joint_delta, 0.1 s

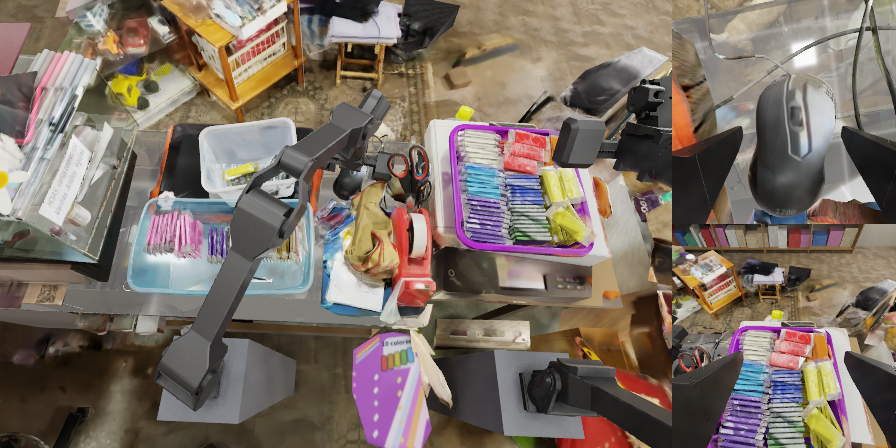R joints 0 71 74 -44 -1 -1, 356 -299 359, 76 1 -65, 1 -100 0, 86. L joints -29 151 123 -52 -3 -19, 474 43 22, 18 -4 -98, -18 -98 1, 84. Camera 15 80 790, 38 0 -92, 4 -100 2

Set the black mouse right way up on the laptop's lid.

L500503499503499497501
